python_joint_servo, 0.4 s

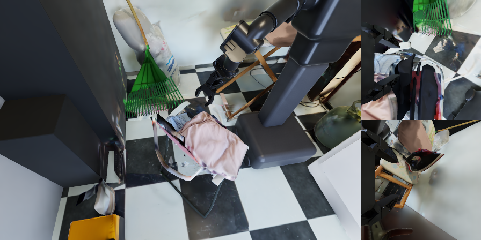R joints 29 -35 -76 -123 -9 49 94, 265 -549 193, 72 38 -58, 49 -87 3, 94. L joints 67 56 8 -107 -15 44 -19, 10 600 -253, -1 39 -92, -86 -48 -19, 84. Camera -780 856 651, 59 -8 -81, -16 -99 -1
right.servo_j([0.512, -0.618, -1.323, -2.146, -0.162, 0.849, 1.634])
right.gripper.move(0.094)
left.servo_j([1.163, 0.984, 0.139, -1.860, -0.270, 0.775, -0.339])
left.gripper.move(0.084)

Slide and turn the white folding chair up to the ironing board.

left.servo_j([1.101, 1.033, 0.149, -1.727, -0.247, 0.647, -0.352])
